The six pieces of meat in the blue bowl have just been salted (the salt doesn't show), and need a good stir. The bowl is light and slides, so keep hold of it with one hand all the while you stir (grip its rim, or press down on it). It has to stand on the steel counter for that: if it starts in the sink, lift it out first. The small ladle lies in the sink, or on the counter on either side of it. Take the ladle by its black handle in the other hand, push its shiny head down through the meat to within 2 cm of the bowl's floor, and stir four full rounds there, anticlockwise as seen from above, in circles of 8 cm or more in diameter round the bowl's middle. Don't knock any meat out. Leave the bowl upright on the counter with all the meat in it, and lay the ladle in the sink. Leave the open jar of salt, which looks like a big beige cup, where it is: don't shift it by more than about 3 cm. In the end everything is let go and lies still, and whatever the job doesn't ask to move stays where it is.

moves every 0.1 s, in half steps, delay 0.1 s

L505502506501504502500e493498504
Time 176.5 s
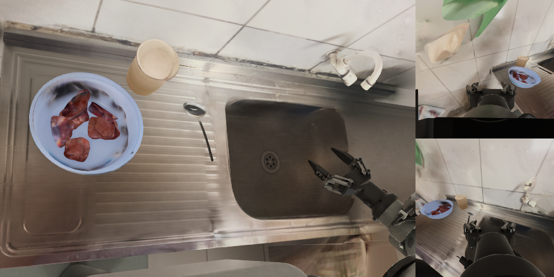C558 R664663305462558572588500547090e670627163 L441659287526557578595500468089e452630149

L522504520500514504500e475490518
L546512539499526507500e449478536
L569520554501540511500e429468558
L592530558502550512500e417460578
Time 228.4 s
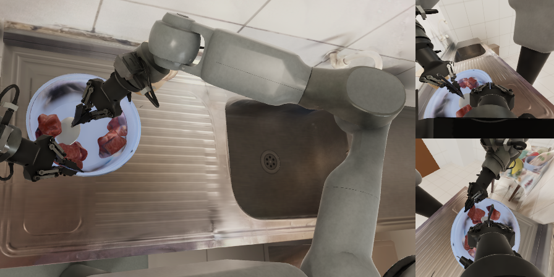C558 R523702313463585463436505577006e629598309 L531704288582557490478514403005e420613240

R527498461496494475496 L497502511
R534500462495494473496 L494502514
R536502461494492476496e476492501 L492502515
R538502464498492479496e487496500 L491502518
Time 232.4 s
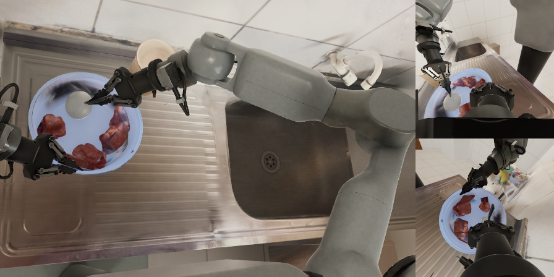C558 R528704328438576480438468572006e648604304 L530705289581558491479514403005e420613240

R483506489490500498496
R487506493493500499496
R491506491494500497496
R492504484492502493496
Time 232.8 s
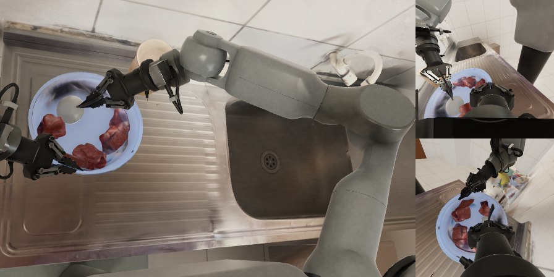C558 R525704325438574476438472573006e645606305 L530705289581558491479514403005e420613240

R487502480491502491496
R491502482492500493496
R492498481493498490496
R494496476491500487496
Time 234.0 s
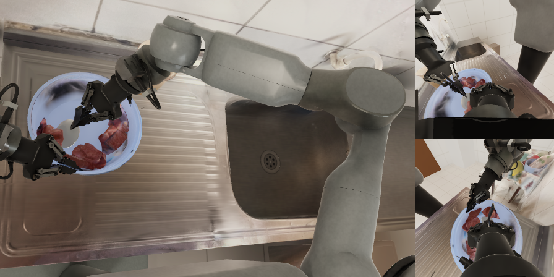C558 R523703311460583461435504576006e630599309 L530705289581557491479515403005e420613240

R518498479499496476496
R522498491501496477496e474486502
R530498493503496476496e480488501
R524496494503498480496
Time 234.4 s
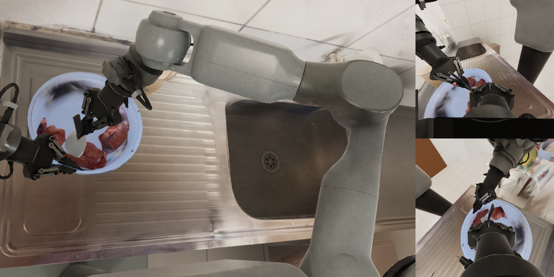C558 R527702307476588459435516574006e624596310 L530705289581557491479515403005e420613240

R528498497504498482496
R535498502507498483496
R538500503509498482496
R539502509510498485496
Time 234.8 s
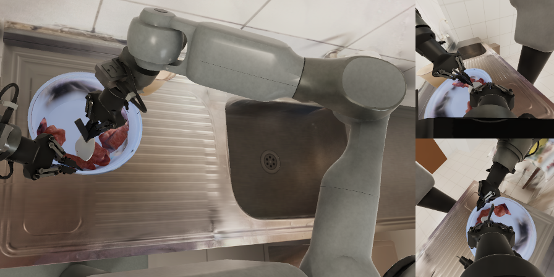C558 R531701306486592462436520574006e621592309 L530705289581557491479515403005e420613240

R538504512511498490496
R541502517511500492496e518488495
R533500516508502494496
R531500520507502496496
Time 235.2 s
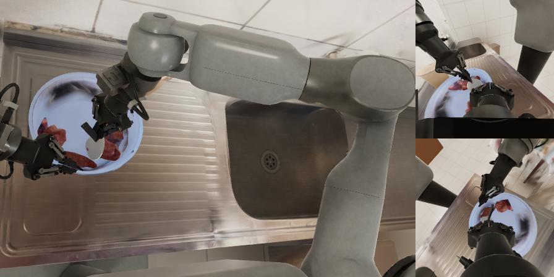C558 R535701307490594468435518574006e623589308 L530705289581557491479515403005e420613240

R536504526511502499496
R541504530512504501496
R540504524508504498496
R539506527509502500496
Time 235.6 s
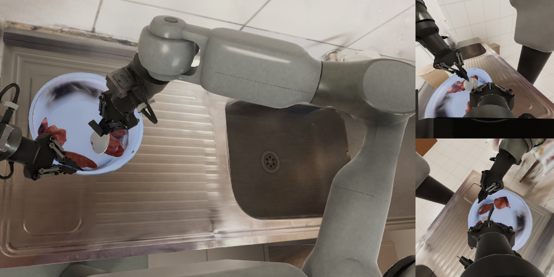C558 R537700310488596474435512575006e627587307 L530705289581557491479515403005e420613240

R538508534511502503496
R539508540512504505496
R537508539511506503495
R515464528507504501495e515466485
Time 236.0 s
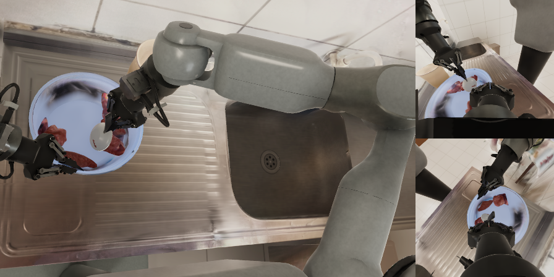C558 R541700313483596480434504575006e632585305 L530705289581557491479515403005e420613240

R496422522e495446482
R500396522
R514394518
R553410519
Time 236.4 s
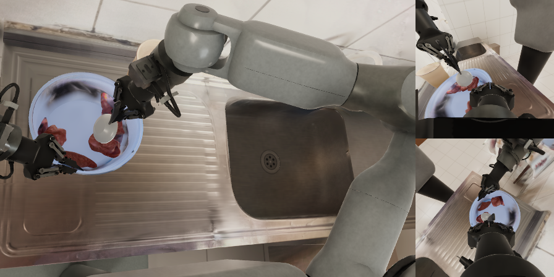C558 R541684315484597481434504575006e636577301 L530705289581557491479515403005e420613240

R580424519
R596432519
R599432520
R599434520
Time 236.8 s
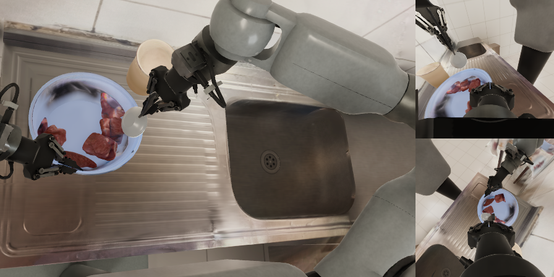C558 R557669316484597481433504575006e648570291 L530705289581557491479515403005e420613240

R598434518e568470432
R595434518e561470432
R598432518502506499496
R597434517503506501496
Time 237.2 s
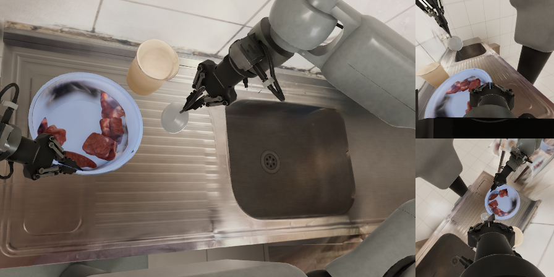C558 R573658317484597481433504574006e659566281 L530705289581557491479514403005e420613240

R596434519503506501496
R559458514e526482455
R523484513e505480475
R511498508
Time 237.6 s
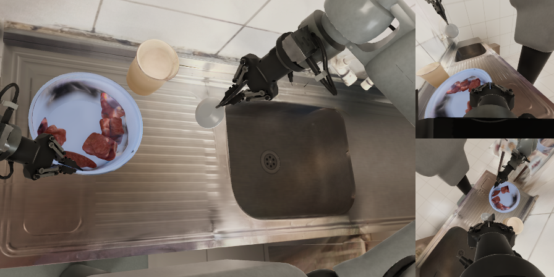C558 R586648319483597482435503576006e667564272 L530705289581557491479514403005e420613240

R507500505
R506500503
R506500503
R505500504
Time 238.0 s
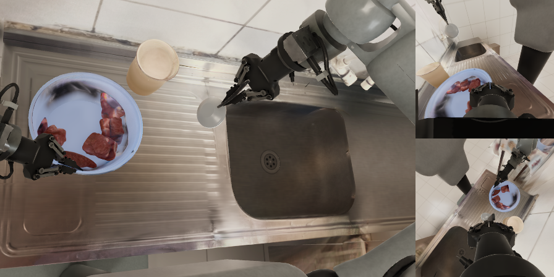C558 R587648319484597482435503576006e667563271 L530705289581557491479514403005e420613240

R504500503
hold
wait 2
R506510508e503506501
R526534527502508495496e503512510
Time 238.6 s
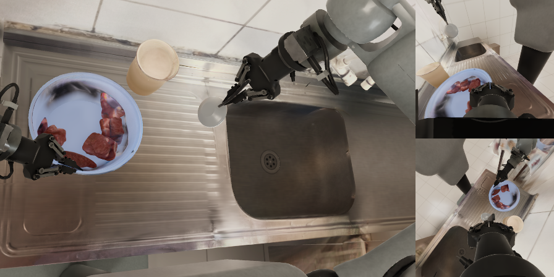C558 R588649320484597482435503576006e667564272 L530705289581557491479514403005e420613240

R555572552503516489496e503522519
R586608570504522482496e504532525
R622640578505528475496e503544532
R656664574505528466496e505552536
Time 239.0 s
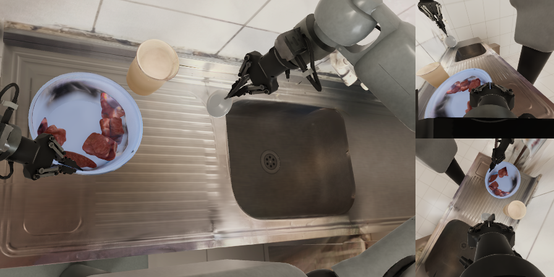C558 R604668335495599490448506585006e668570276 L530705289581557491479514403005e420613240

R695684560505526459496e504560538
R723690541505520454496e505566536
R748684516504514448496e508572532
R758668493504506444496e509574529
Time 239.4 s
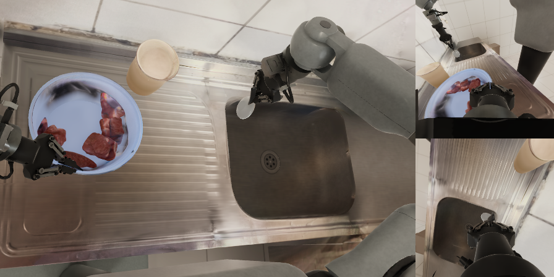C558 R648703347527596497463513592006e669581282 L530705289581557491479514403005e420613240

R759646472501498443496e509574525
R750620454498490445496e508572519
R728594448495482448496e509568513
R699570445492478455496e508562507
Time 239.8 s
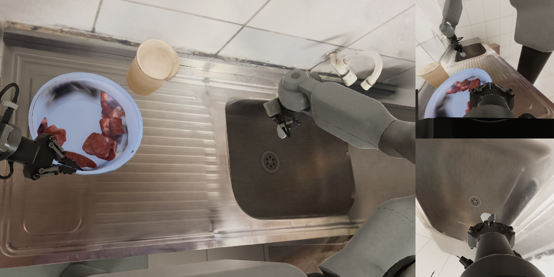C558 R698726344562578504464525590006e670594286 L530705289581557491479514403005e420613240

R665552449491478462496e507556505
R631536458492478468496e505546502
R591526466492482477496e504534500
R553516476493490488496e503520501
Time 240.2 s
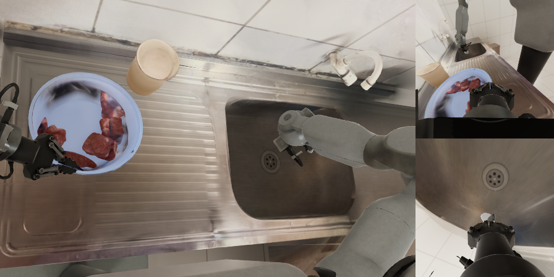C558 R723733337577563511458536583006e671603287 L530705289581557491479514403005e420613240

R521508489497496495496e500508500
R505502497
hold
hold
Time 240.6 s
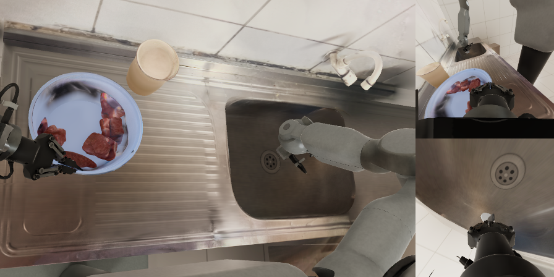C558 R728734335579560513457540581006e671606287 L530705289581557491479514403004e420613240

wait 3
R494514497
R490524494
R486528496
R486522503
R488520504
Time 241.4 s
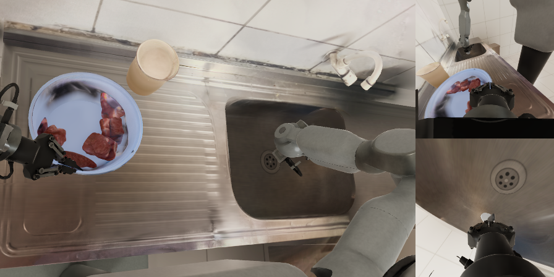C558 R727739333579560512457540581006e671608288 L530705289581557491479514403005e420613240

R488520504
R488518502
R488516504e502514499
R488514504e504514498
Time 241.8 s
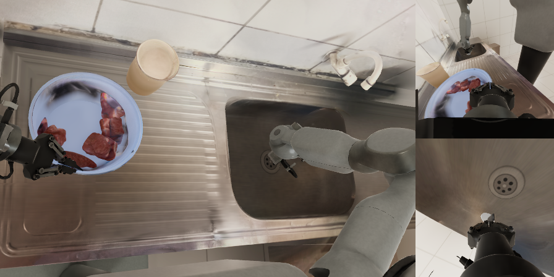C558 R726742333579560512457540581006e670611289 L530705289581557491479514403005e420613240

R490518498
R491518496
R491516496
R490514498
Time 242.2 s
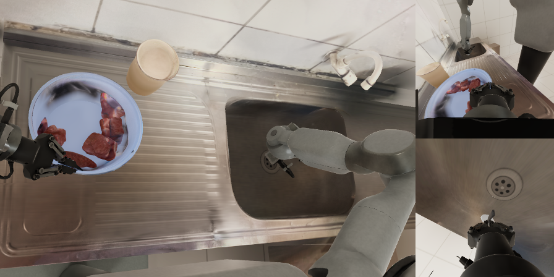C558 R725744333579560513457540581006e670614289 L530705289581557491479514403005e420613240

R490514498
R488516499
R488516502
R488516502
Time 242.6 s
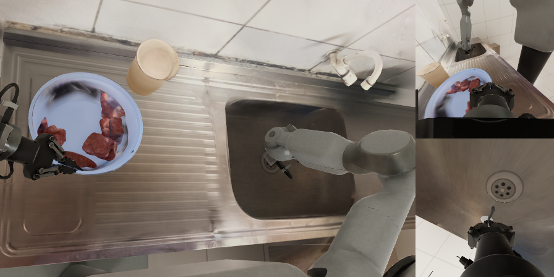C558 R725746332579560512458540581006e669615289 L530705289581557491479514403005e420613240

R486514503e504510495
R486514503e506510495
R489516497
R493514495
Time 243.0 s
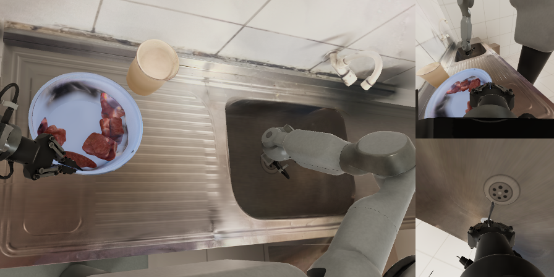C558 R723748333579560513457540581006e670617289 L530705289581557491479514403004e420613240

R492514497
R493512499
R494508501
R492504502
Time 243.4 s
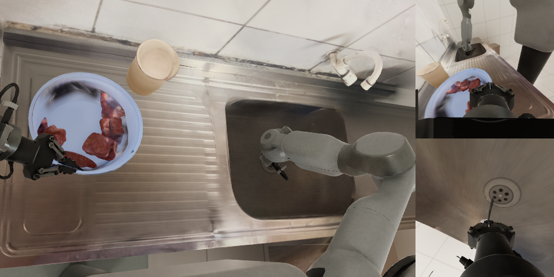C558 R723749332579560512457540581006e669618289 L530705289581557491479514403004e420613240

R492504502
R492504502
R492504502
R493504504
R495502503
hold
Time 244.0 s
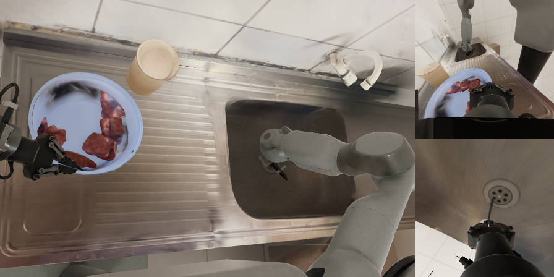C558 R723749332579560512457540581006e669618289 L530705289581557491479514403004e420613240

hold
hold
R498500501499500503528 L500500500500500500531
R498500501501500502528 L500500500500500500531
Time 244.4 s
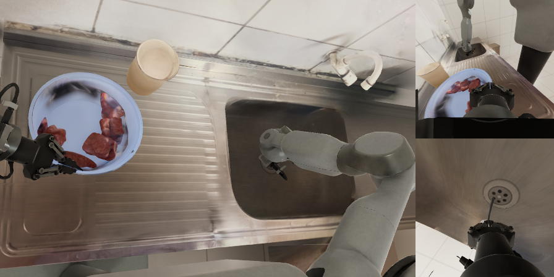C558 R722750332578561513456540580010e669618289 L530705289581558491479515403010e420613240

R506494499502502499522 L499500498500500500524
R507496496499502498506 L499500498500500500506
R507498496
R506498499
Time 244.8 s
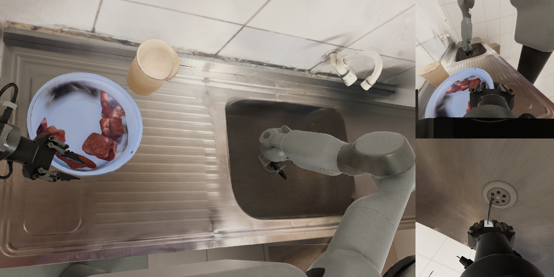C558 R722750332578561512456540581032e669618289 L530705289581558491479515403034e420613239

hold
R502470499500500500505 L489474501500500500505
R502438499500500500505 L476448501500500500505
R501422502501500502508 L471436509502500499508
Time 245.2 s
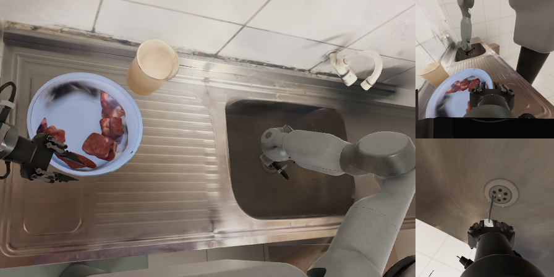C558 R722746332579561512456540580034e670615288 L528702289581558490479514403036e420612237

R501422502503502501506 L471434509502500499506
R502422499502502499509 L471436509500498500508
R499422503500500500506 L471436509502498499506
R499452503e523468470 L483460507
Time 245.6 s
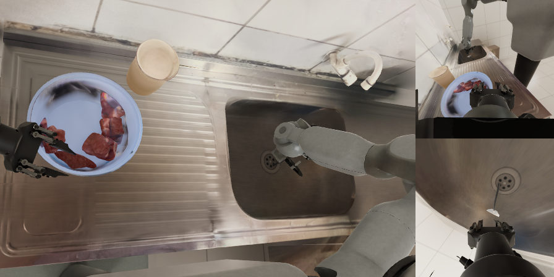C558 R722729332579561512457541580045e675603283 L521688289581558491479513403047e418611228

R499482503e515492481 L496486505
R500500496
hold
hold
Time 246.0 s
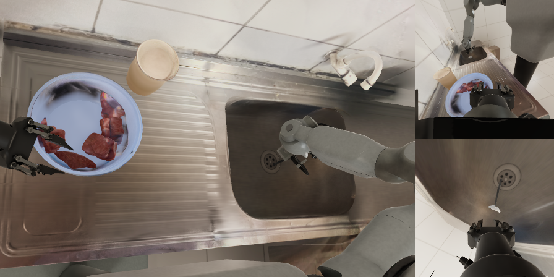C558 R722727332579561512457540581045e677600280 L520686290581557491480514403048e418610226

hold
hold
hold
hold
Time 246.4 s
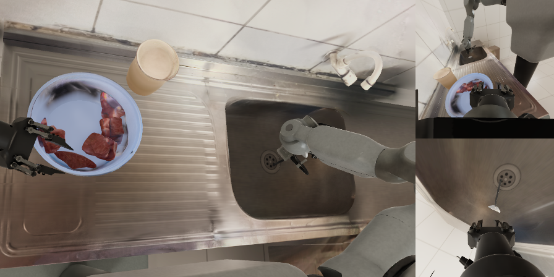C558 R722727332579561512457540581045e677600280 L520686290581557491480514403048e418610225

hold
hold
hold
hold
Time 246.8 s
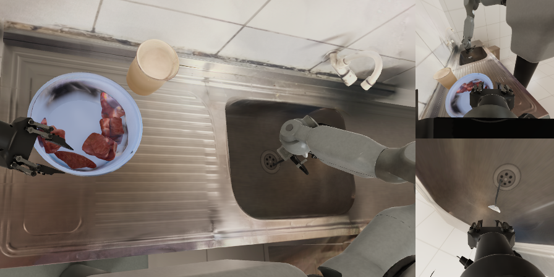C558 R722727332579561512457540581045e677600280 L520686290581557491480514403048e418610225

hold
hold
hold
hold
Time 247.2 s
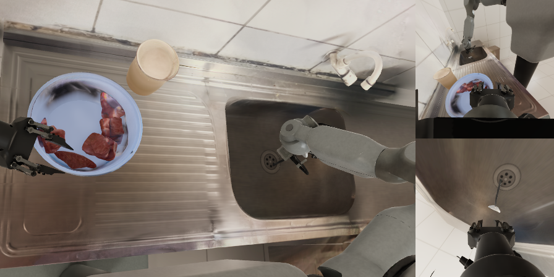C558 R722727332579561512457540581045e677600280 L520686290581557491480514403048e418610225

done
